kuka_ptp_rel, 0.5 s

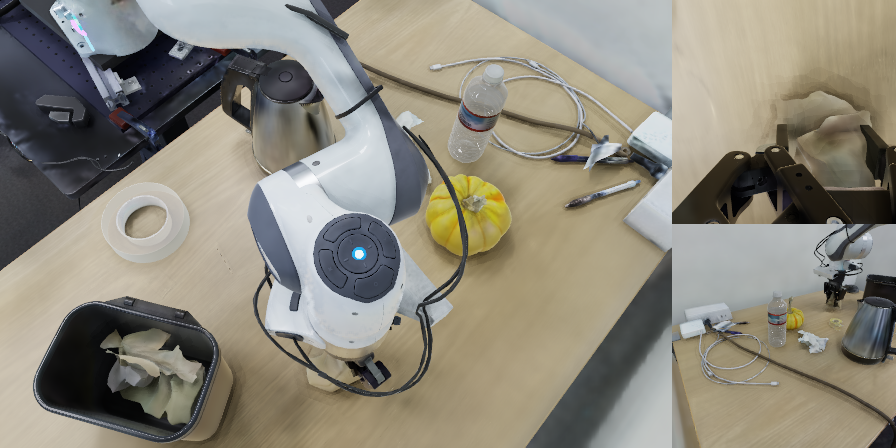R joints -9 57 -7 -70 8 126 83, 730 -185 37, -1 1 -100, 98 -20 -1, 54. Camera 825 -312 743, -30 34 -89, 75 66 0

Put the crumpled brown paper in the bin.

PTP_REL {A1 -0.03, A2 -1.99, A3 -0.01, A4 -0.60, A5 -0.16, A6 -1.43, A7 -0.68}
GRIP(14.7)
